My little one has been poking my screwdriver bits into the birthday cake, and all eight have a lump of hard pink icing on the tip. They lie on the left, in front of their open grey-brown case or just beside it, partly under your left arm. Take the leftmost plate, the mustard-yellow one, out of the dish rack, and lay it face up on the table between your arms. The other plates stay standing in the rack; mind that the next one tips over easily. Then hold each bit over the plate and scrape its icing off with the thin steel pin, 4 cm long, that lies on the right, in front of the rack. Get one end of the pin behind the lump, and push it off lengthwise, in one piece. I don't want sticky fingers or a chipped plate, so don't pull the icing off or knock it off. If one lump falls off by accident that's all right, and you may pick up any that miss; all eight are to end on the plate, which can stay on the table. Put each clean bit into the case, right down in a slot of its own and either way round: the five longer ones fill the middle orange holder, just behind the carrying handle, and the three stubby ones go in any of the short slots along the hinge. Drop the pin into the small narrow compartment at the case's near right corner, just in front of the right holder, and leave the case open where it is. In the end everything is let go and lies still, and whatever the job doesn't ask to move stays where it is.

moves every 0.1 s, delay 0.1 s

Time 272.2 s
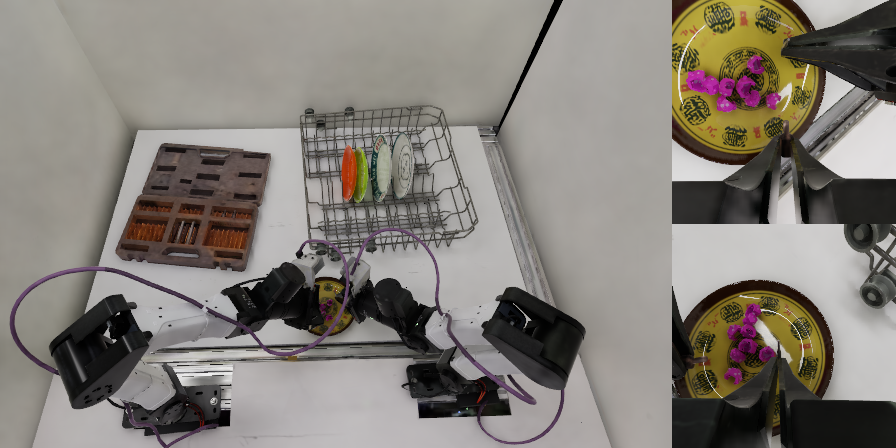C557 R509727350426538555560500580002 L500733330556575535581459459011

R503504498
R503504498
R502503498
R501502499
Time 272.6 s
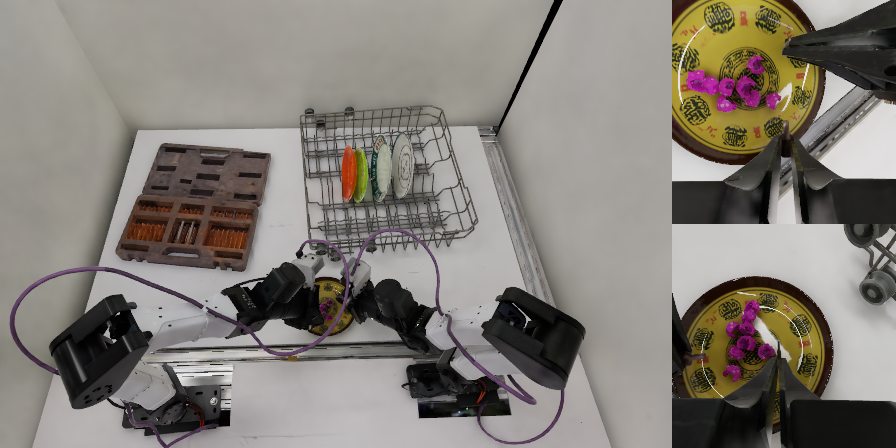C557 R510728350426538555560500580002 L500733330556575535581459459011

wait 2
R502504495498499498499 L491498499499499504490
R504506490498498497499 L482494498499498507490
R506505485497497497499 L472482496499499508490
R507502482498496497499 L466469495500500508490
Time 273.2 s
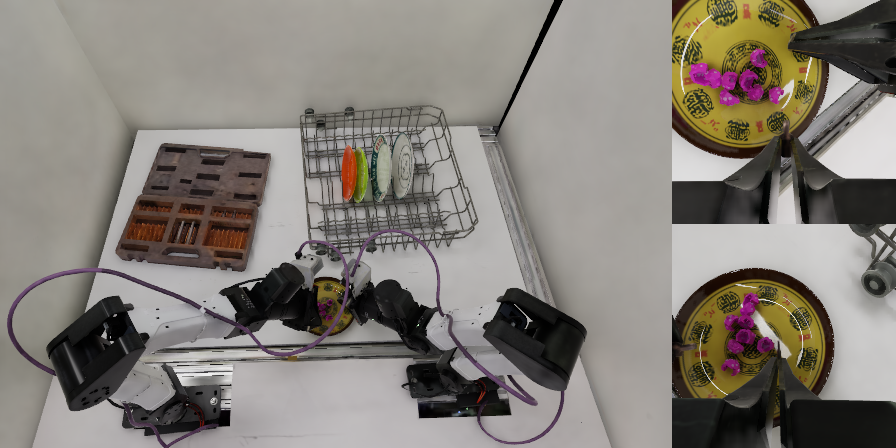C557 R511729349427541554560500580002 L498732329554577535582461459011

R505498480499495498499 L457467510501499508490
R504497480499495499499 L450471525503499508490
R504498482499495499499 L440485541502497510490
R503499485499496499499 L434497545501498511490
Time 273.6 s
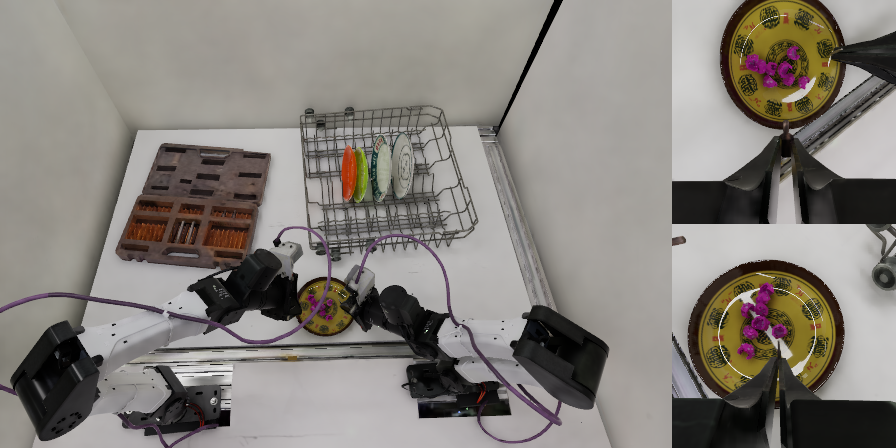C557 R512727344424540552556500583002 L485723336548577541586467461011

R500498489499497499499 L433499546501499510490
R498497493500497500499 L436497548501500509490
R498498496 L437496549501500509490
R498498498 L438495551502500508490
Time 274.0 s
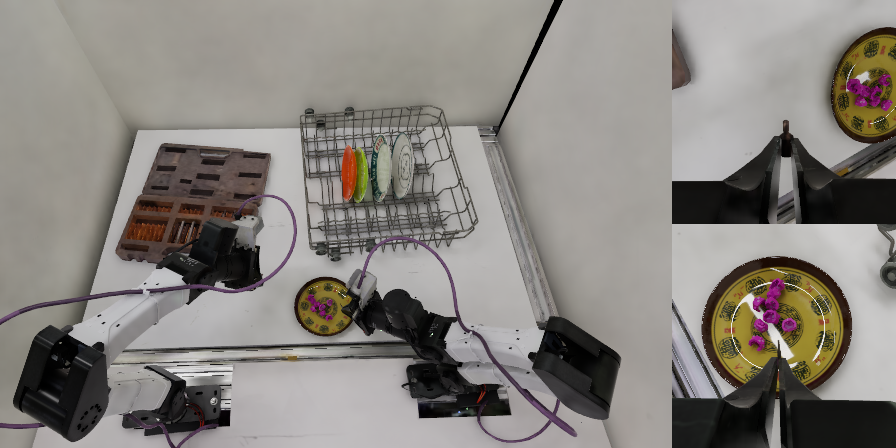C557 R513726342423540550554500584002 L461723353535581548593478471011

R497497498 L437495551502499508490
R497497498 L436496551502499508490
R497497498 L434496552502498509490
R497496498 L432496552502497510490
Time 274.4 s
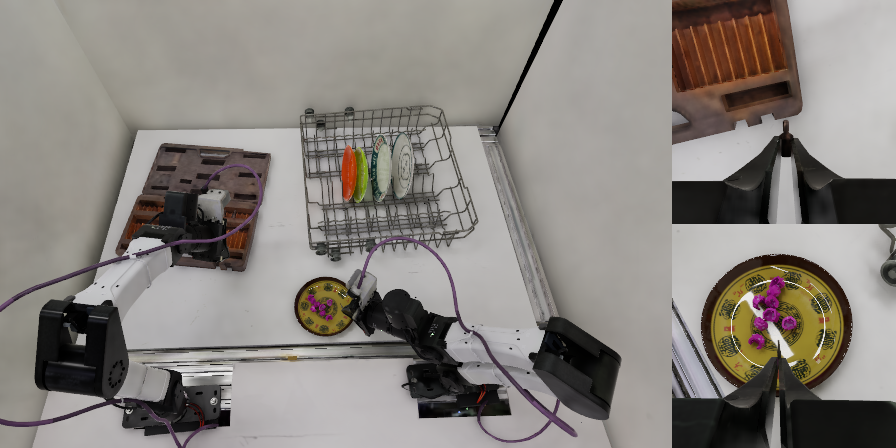C557 R513726342423540550554499584002 L439723370522582552597488478011

R497496498 L432497552502496509490
R497497498 L432497552501496509490
R497498499 L432498552501495509490
R498499500 L432499552501495509490
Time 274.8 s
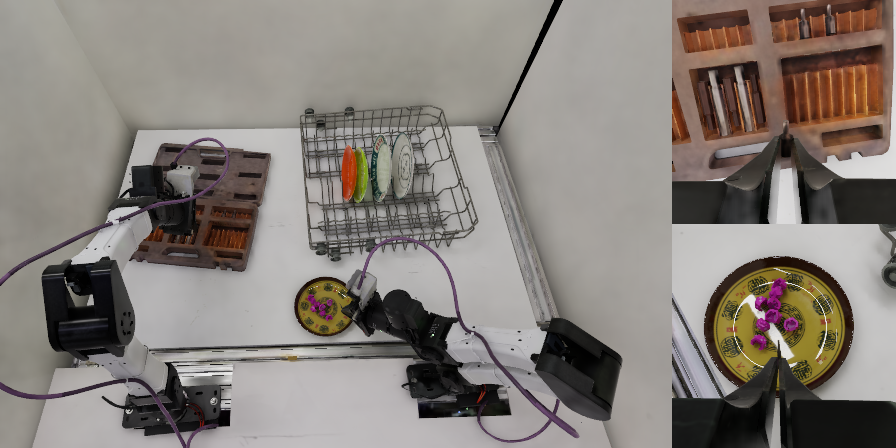C557 R513726341423540549553499584002 L417723388511582556599498485011

R498499500 L439503550503496506490
R498498501 L445506549504498504490
R498498501 L456513538503499502490
R498497501 L465517532
